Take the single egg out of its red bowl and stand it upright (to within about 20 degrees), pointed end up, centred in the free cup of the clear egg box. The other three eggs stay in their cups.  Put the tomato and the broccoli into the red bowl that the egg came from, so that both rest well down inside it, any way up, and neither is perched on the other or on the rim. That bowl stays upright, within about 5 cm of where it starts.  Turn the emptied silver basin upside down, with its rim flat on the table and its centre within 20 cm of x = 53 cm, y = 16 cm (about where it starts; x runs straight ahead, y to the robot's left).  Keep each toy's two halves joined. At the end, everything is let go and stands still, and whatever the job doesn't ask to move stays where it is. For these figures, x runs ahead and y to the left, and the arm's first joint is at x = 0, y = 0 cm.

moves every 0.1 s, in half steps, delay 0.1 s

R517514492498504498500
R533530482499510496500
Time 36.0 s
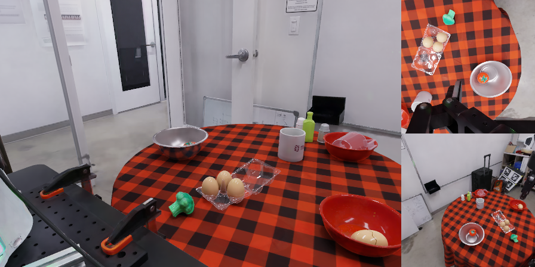C521 R463485407504600509414499551087e406402295

R567558467495520491500
R598582451494528487500
R619598440492532485500
R628608435492536485500
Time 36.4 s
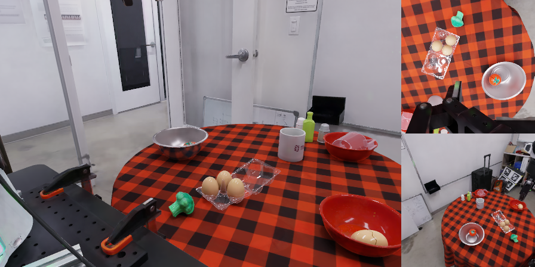C521 R469491404507600507417502556087e406401297

R630610435492536483500
R630610435492538483500
R628610437493538481486
R628610439495538481486
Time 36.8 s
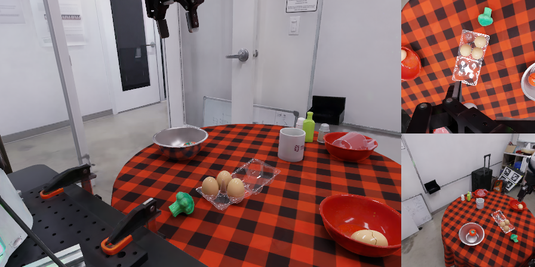C521 R491509393516599500431511571086e411399306

R628610439495536481479
R625612441495536481488
R625612443497536481485
R625614447499536482492
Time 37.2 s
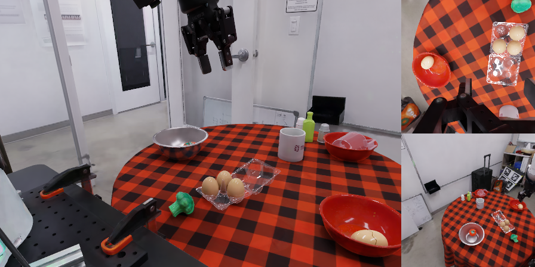C521 R509525382526596493447520582064e422398317

R628614451499536482495
R634614454501536482500
R640616455502536482500
R644618453503534480500
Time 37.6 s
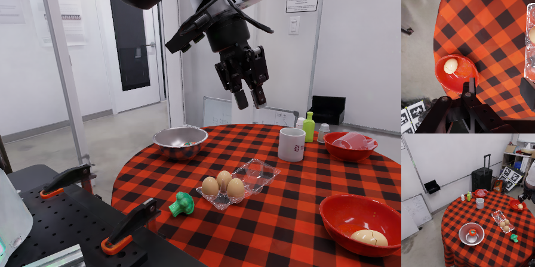C521 R526541372533593487464526590058e441401326

R646620452503534478500
R646620454503534478500
R646620454503534476500
R646620456504532474500
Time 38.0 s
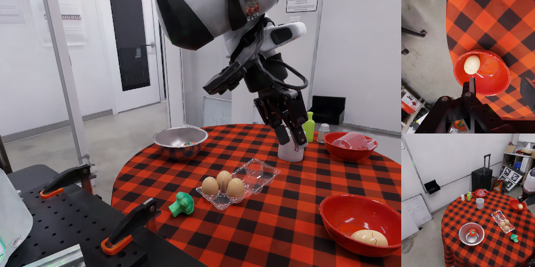C521 R544557362540590480483528595058e462410333

R645620458504530474500
R643618459506528475500
R627602469505524477500
R610586477505520478500
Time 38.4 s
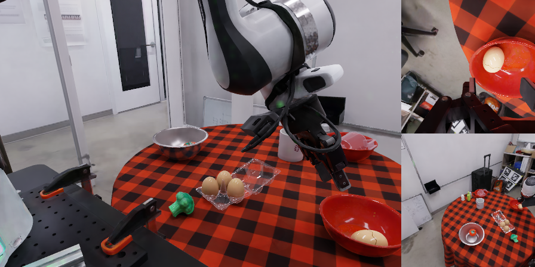C521 R562573352545585474502528596058e478424339

R578556493504512484500
R552528503503504490500
R533508507501500492500
R523496507501498494500
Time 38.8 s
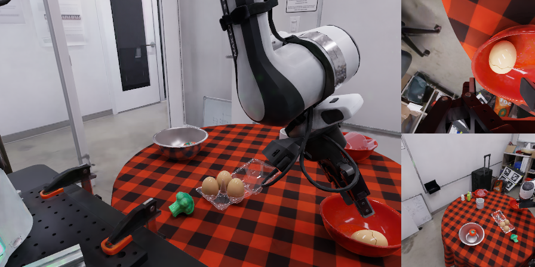C521 R571583350548583471511527596058e486435342

R518494504
R514494504
R510496503
R506500503
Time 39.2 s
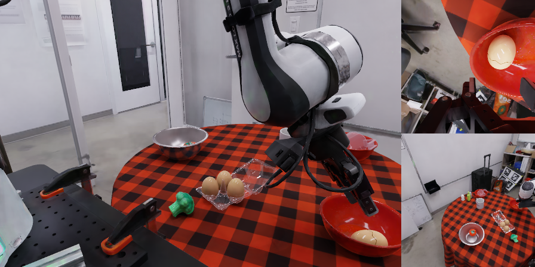C521 R573582350550582472511526596058e486435342

hold
hold
hold
hold
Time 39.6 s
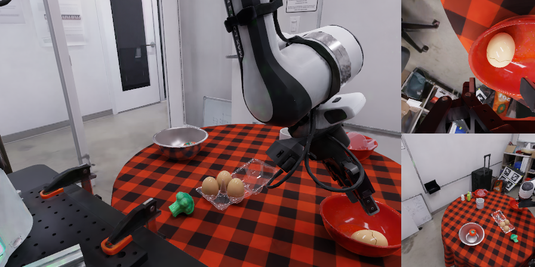C521 R574582350550582472511526596058e486436342

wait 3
R507518495
R513538492
R522560489500498498500
R526576487
R525574493
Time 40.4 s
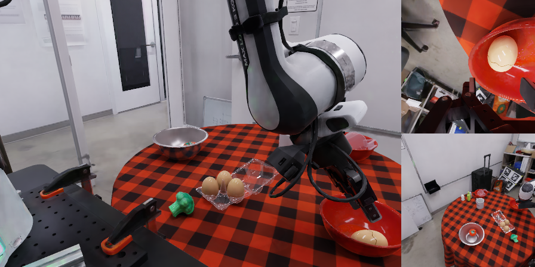C521 R575587349551581472510527596058e488439343

R524568499
R519552507
R514542512
R512532514
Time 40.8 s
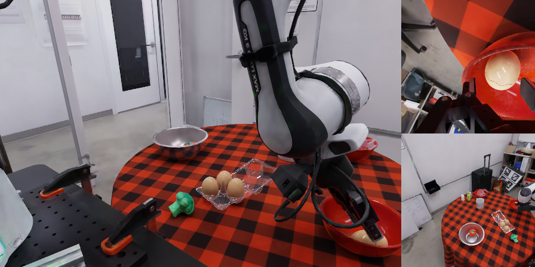C521 R577596349552581472510527596058e492448345

R508528513
R506524515
R504524515
R504524515
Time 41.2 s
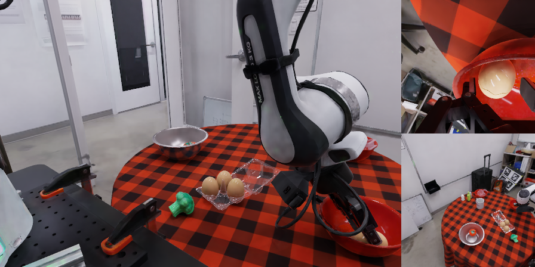C521 R578600350552581472510527596058e493452346

R502526512
R503520508
R503512506
R503506505
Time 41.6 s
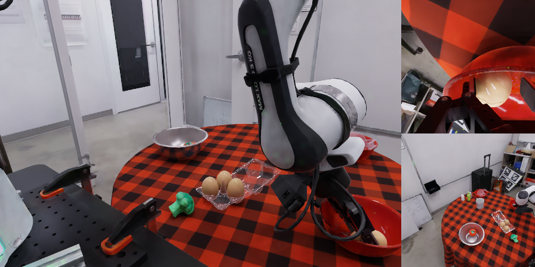C521 R578603351552581473509526596058e494454346

R501502504
R502500502500502498460
R500500502500502498460
R500500502500502498460
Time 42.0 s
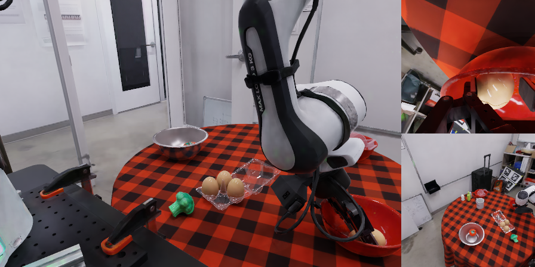C521 R578603352552581473509526596050e494455346

R500500498500502498460
R501500496500500500460
R501500496500500500460
R501500496500500500460
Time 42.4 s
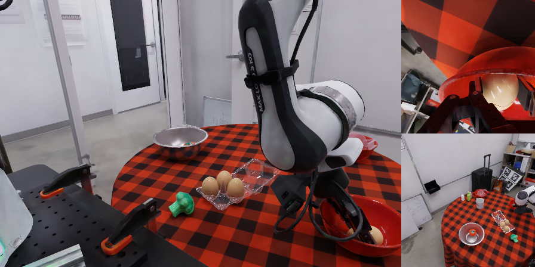C521 R578603352552581473510526596044e494455346

hold
hold
hold
hold
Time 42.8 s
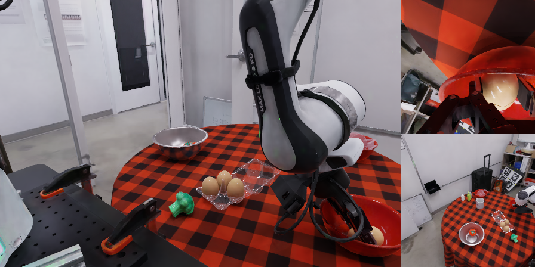C521 R579603352552581473510525596044e494454346

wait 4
R498474500
R498446500
R494408501498500502490
R488374502495498503490
R456380512481488518490
R422398523466478530490
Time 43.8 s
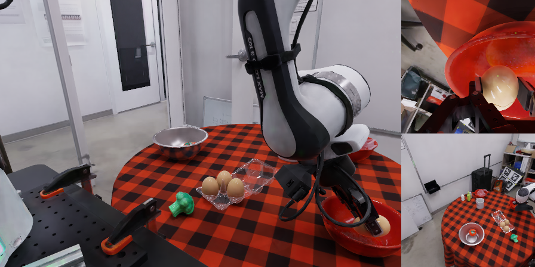C521 R581595353553581473509526596044e492449345

R388428537451468544490
R364448548442462552490
R356462550441458558490
R356468550443456563490
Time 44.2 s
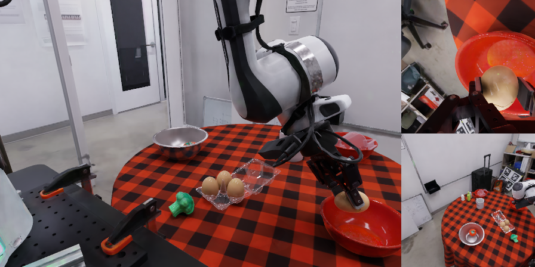C521 R569585358542582461489547588044e486438346

R362474547446456567490
R369478544450456570490
R373482545453458574490
R378484550457458577490
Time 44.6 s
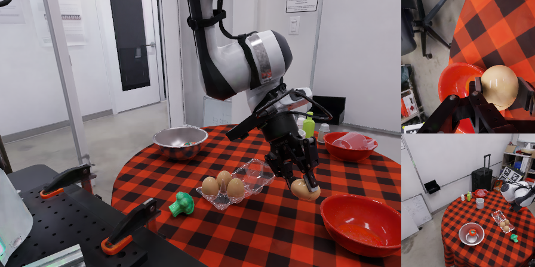C521 R549583366526580445454560566044e482436350

R383488556463460580490
R384498561466462582490
R384508563470466585490
R384516565474468587490
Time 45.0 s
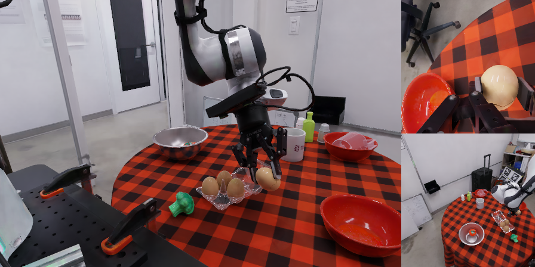C521 R530580372510573433422548541044e480438355

R394522564478472584490
R403526561481476578490
R422524552487482565490
R437522546491486553490
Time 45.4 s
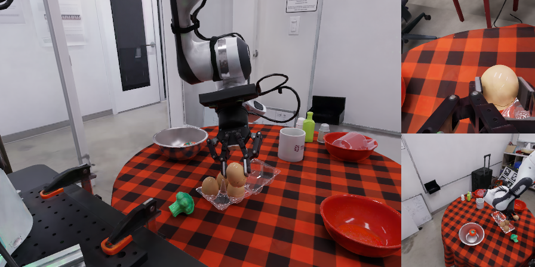C521 R515581379494564424404518523044e482446361

R459516535495494536490
R476510525499498524490
R485504520500502514490
R490502517501502510490
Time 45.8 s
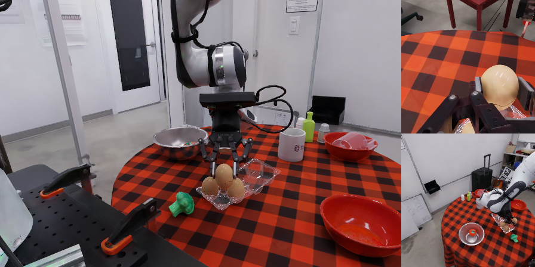C521 R510583382489560421402504517044e482453364

R488500516501502510490
R486502516501502508490
R490502515501502506490
R495502509
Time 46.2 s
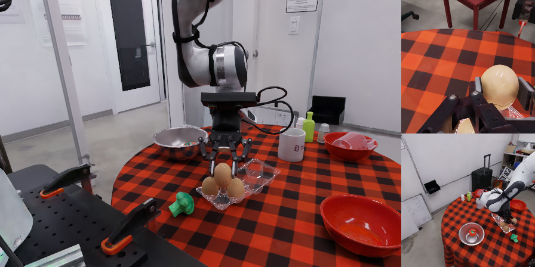C521 R509583383486560421402501518044e482454365

hold
hold
R503500496
hold
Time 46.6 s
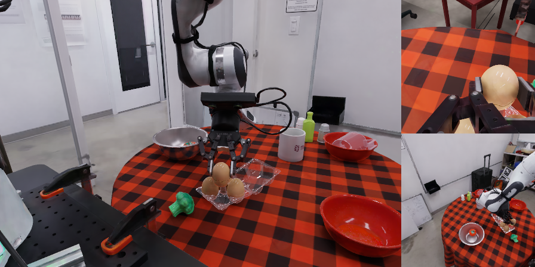C521 R508584385485560421402500518044e482454366

hold
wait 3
R498518500498500498490
R498538500499502496490
R498550500
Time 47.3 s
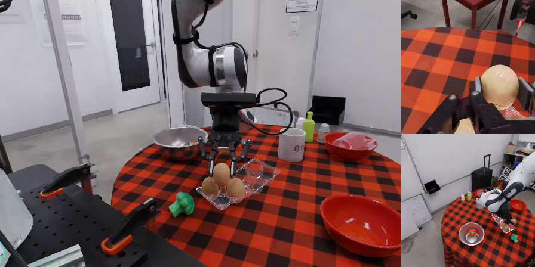C521 R508584384485560421402500518044e482454366

R500560502499504494490
R501560506501504494490
R505556509501504494490
R505540509501502494490
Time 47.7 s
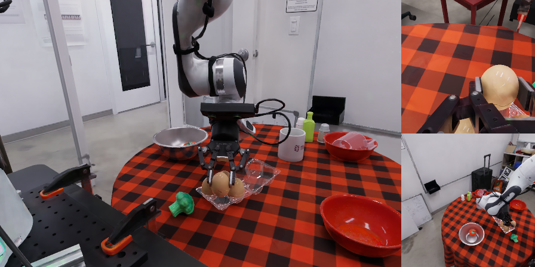C521 R507590383485558420402500519044e482460368

R507528509503502494490
R505516509503502494490
R505510509503502494490
R505510507503502494490
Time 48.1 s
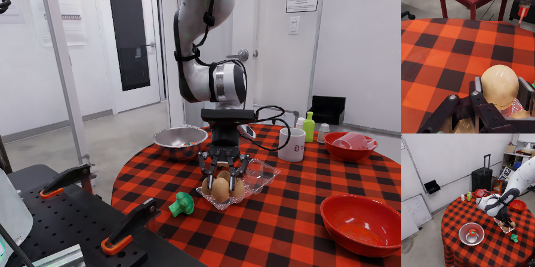C521 R508593383484558420402500519044e482463369

R503510506503502494490
R501510504503502494514
R502508502501500496510
R502504500500500498510
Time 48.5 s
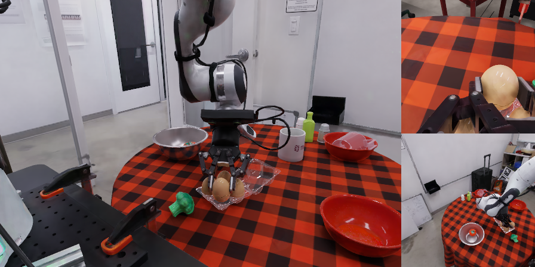C521 R508594384484559421402501520047e482463369

hold
hold
hold
hold
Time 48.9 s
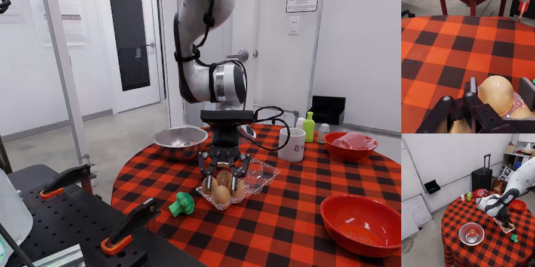C521 R508595384485559421402502520054e482463369

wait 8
R500472498
R500446500
R496418514503504492500
R488396527506510487500
R467404560516526472500
R449422590524540459500
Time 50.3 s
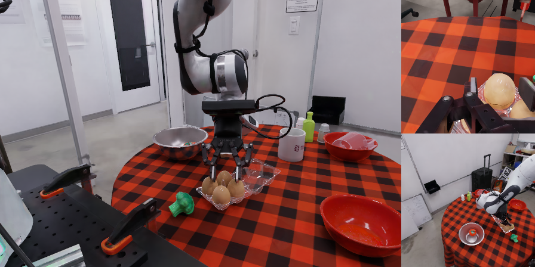C521 R511588389487562423403507522054e481458368

R438448612531550450504
R434464622534556446500
R434476624536562446516
R436482624535566448513
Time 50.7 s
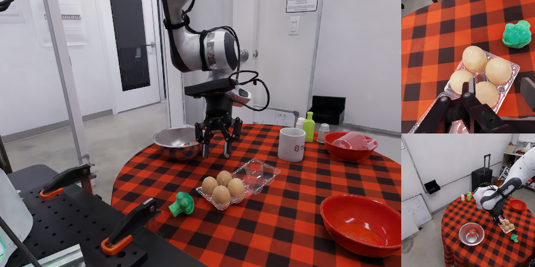C521 R506582405489575435413523543059e477449369

R438484623537572455515
R443486621538574459506
R447488620539576463500
R449488620539578465500
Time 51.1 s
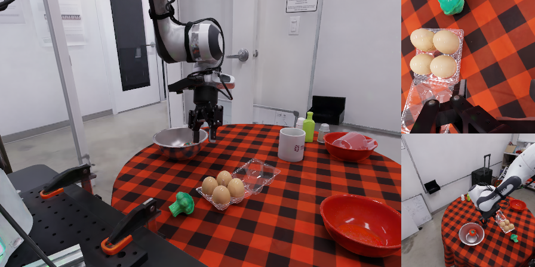C521 R498582431493591459444530577076e471445371

R449492618538580471500
R449496620540580475500
R454500609537576481500
R460504597534570487500
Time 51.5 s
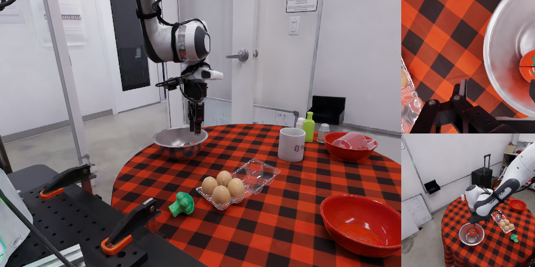C521 R492583453497598483482516597076e466444375

R468506572527558492500
R476508553521546495500
R484506526512530498500
R491504507506518501500
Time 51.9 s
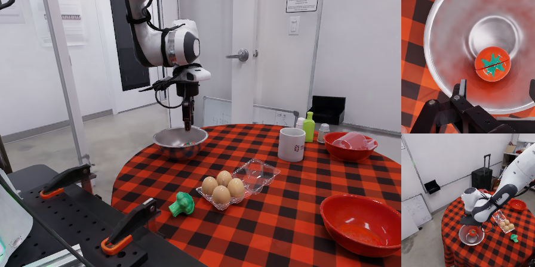C521 R487584466501600498509502600076e461445378

R495500495502512502500
R497498492501508504500
R497498492501506504500
R495498491499506504500
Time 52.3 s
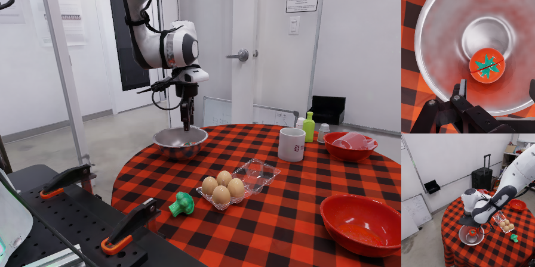C521 R487584468502600500514500599076e460445379

R493498491
R495498491
R495498491
R497496494
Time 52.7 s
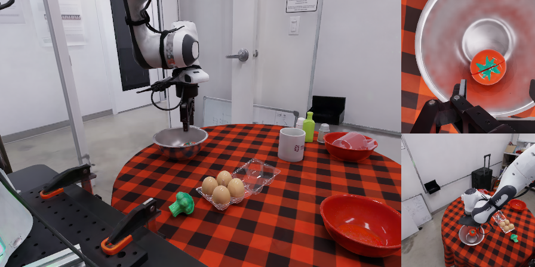C521 R486584467500600500516500599076e461445379

R499494496
R500492498
R500494498
R500496498
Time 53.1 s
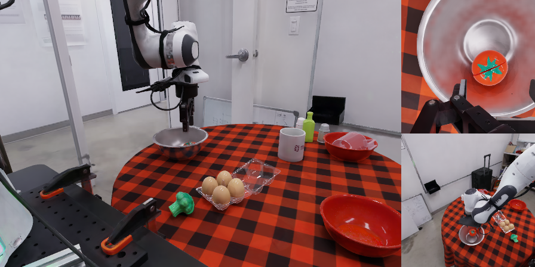C521 R486584467500600500516500599076e460445379

hold
hold
hold
hold
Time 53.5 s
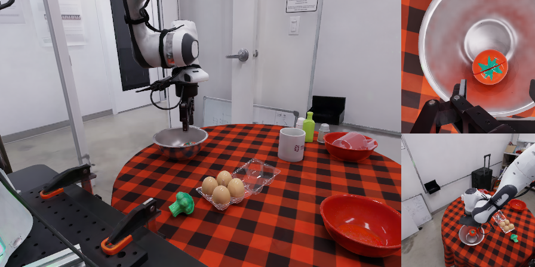C521 R486584466500600500516500599076e460444379

hold
R500524500
R500548502
R499572504
R499592508
R500594514
R505590521
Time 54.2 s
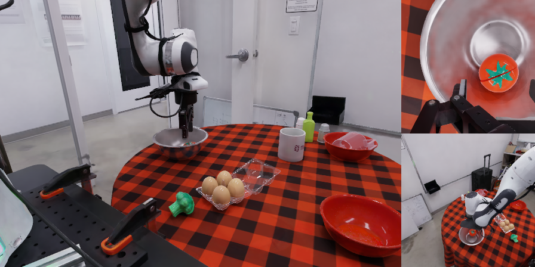C521 R485591464500600498516502599076e460448381

R507584525
R509580525
R509560525
R509542525
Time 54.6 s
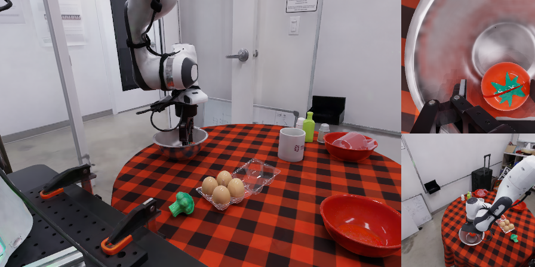C521 R485601464500600498516502599076e461455383

R509526523
R507518523
R507514521
R505516519
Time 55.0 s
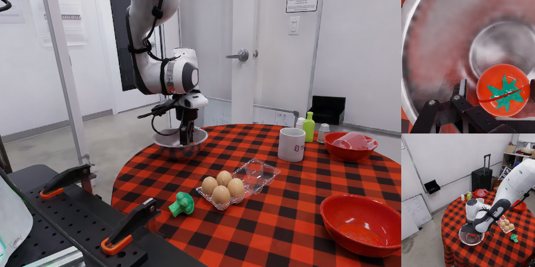C521 R485603464500600498516502599076e461457384

R504516515502500500460
R503514510502500500460
R501508506502498500460
R499502504502498500460
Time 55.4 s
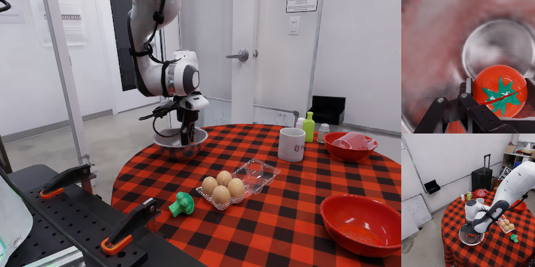C521 R486605467500600499516501599061e461460385

R498502500500498500460
R498502498500500500460
R498502498500500500460
hold
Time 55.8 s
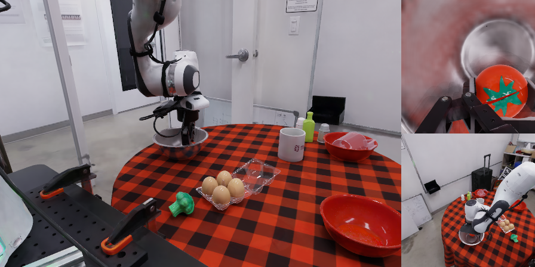C521 R486605467500600500516500599057e461460385

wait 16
R498474498
R498446498
R498402498
R499360496
R516338472
R530332442
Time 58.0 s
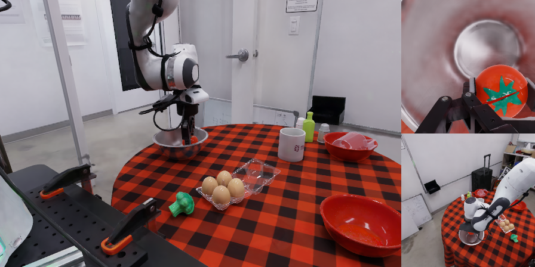C521 R486600469501600502515498599057e461457384

R561372395494502503490
R584414360493500505490
R599452340493500505490
R606470337495500505490
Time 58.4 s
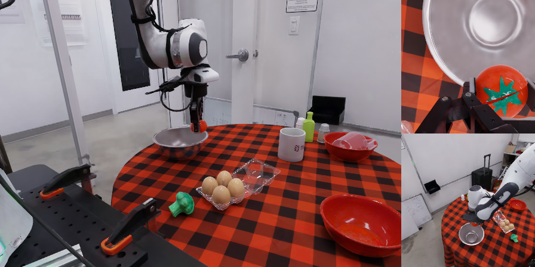C521 R497583460502600501516499599057e463442376

R605476343
R604474351
R603470355
R603468359
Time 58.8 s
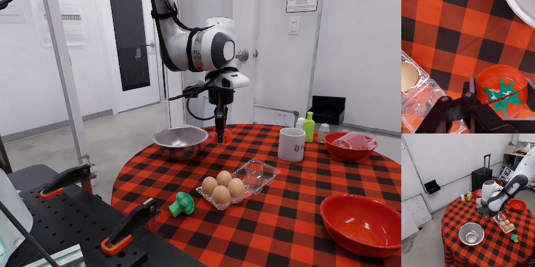C521 R515584438501600500516500599057e471438366

R602468361
R604470361
R604472363
R604472363
